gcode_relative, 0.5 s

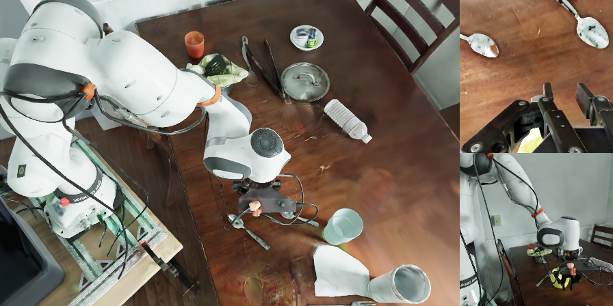R 342 -374 111, 0 1 -100, -75 67 0, 32. Camera 46 -565 1088, 31 31 -90, 72 -70 0

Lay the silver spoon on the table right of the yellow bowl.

G91 G1 X-30.3 Y-35.4 Z-16.3 A-0.2 B-0.1 C21.1 S32.3
